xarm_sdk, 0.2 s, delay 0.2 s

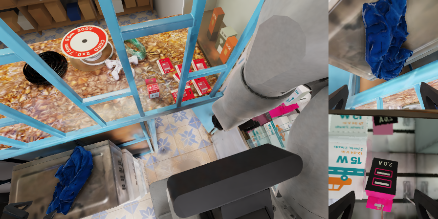R 305 -365 82, 1 -86 -51, 100 1 0, 74. L 209 513 103, 40 -14 -91, 59 80 13, 89. Camera 166 89 722, 40 -13 -91, -30 -95 0
right.set_servo_cartesian([305.0, -365.2, 82.0, 179.7, 59.5, 90.4])
right.set_gripper_position(703)
left.set_servo_cartesian([208.9, 512.5, 102.8, 171.6, 23.7, 140.1])
left.set_gripper_position(840)

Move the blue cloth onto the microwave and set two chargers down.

right.set_servo_cartesian([301.9, -380.5, 72.4, 180.8, 61.8, 91.2])
right.set_gripper_position(716)
left.set_servo_cartesian([208.7, 512.6, 102.8, 171.6, 23.7, 140.1])
left.set_gripper_position(850)
